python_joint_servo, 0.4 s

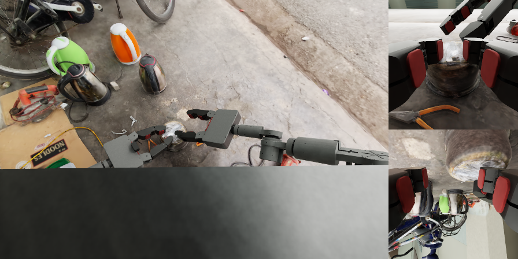R joints 127 -79 -6 52 23 7 25, 560 43 109, 36 74 -56, -89 45 2, 106. L joints -93 -86 129 -6 19 -73 -7, 503 132 107, 55 -81 -22, -83 -55 -5, 52. Torso joints 57. Base. Camera 139 1 974, 41 -1 -91, -1 -100 0
right.servo_j([2.213, -1.379, -0.109, 0.909, 0.409, 0.126, 0.436])
right.gripper.move(0.106)
left.servo_j([-1.627, -1.499, 2.243, -0.109, 0.325, -1.269, -0.126])
left.gripper.move(0.052)
torso.move(0.057)
base.move(0.000, 0.000, 0.000)

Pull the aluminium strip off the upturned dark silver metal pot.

right.servo_j([2.220, -1.378, -0.107, 0.930, 0.398, 0.087, 0.432])
left.servo_j([-1.625, -1.500, 2.236, -0.108, 0.332, -1.267, -0.123])
left.gripper.move(0.053)
